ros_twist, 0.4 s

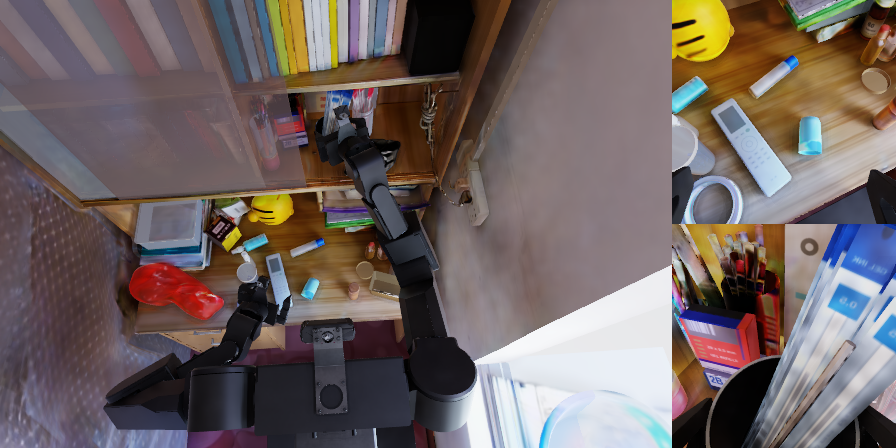R 588 -35 585, 86 38 -34, 41 -91 1, 79. L 294 159 253, 70 -32 -64, -43 -91 -1, 99. Camera -47 -24 1391, 43 -1 -90, -6 -100 -2

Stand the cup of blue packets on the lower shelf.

right_twist: {linear: {x: 0.071, y: 0.004, z: -0.095}, angular: {x: -0.04, y: 0.09, z: -0.02}}
right_gripper: {position: 0.071}
left_twist: {linear: {x: 0.000, y: 0.000, z: 0.000}, angular: {x: 0.00, y: 0.00, z: 0.00}}
left_gripper: {position: 0.100}
